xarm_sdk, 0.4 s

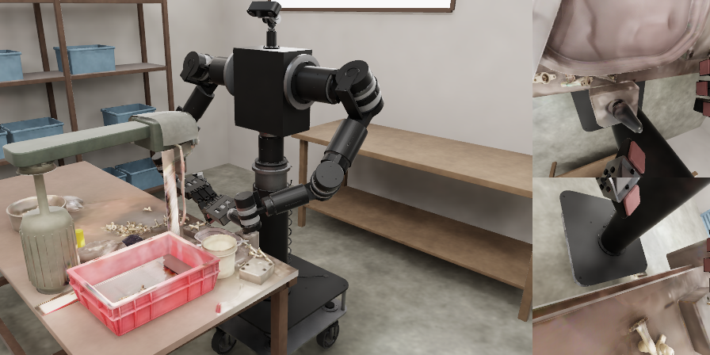R 246 -203 38, -73 67 -18, 66 60 -46, 117, tips -37 84 168, 63 209 226, 55 232 198, 59 251 165. L 307 69 84, -96 -27 -2, -22 74 64, 117, tips -33 -92 165, 51 -216 211, 38 -239 184, 38 -257 151. Base. Camera 1501 1406 924, -67 -66 -34, -70 71 0
right.set_servo_cartesian([246.1, -203.4, 38.3, -111.2, -60.7, 66.2])
right.set_gripper_position(850)
right.move_thumb(-37.4, 84.0, 167.5)
right.move_index(62.7, 208.6, 225.6)
right.move_middle(54.7, 232.3, 197.9)
right.move_ring(58.6, 250.6, 164.9)
left.set_servo_cartesian([306.8, 69.4, 84.1, 91.6, -50.1, -75.5])
left.set_gripper_position(812)
left.move_thumb(-32.5, -91.6, 164.7)
left.move_index(50.8, -216.2, 210.6)
left.move_middle(37.6, -239.1, 183.8)
left.move_ring(37.7, -256.7, 151.2)
base.move(0.0, 0.0, 0.0)

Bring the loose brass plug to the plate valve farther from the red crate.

right.set_servo_cartesian([249.2, -204.2, 37.9, -111.4, -60.7, 66.3])
right.move_thumb(-37.4, 84.3, 166.9)
right.move_index(63.2, 208.6, 225.6)
right.move_middle(54.9, 232.3, 197.9)
right.move_ring(59.0, 250.5, 164.8)
left.set_servo_cartesian([309.9, 68.5, 83.7, 91.6, -50.2, -75.5])
left.set_gripper_position(817)
left.move_thumb(-32.4, -91.2, 165.4)
left.move_index(50.5, -216.3, 210.7)
left.move_middle(36.8, -239.2, 184.0)
left.move_ring(37.7, -256.0, 150.7)
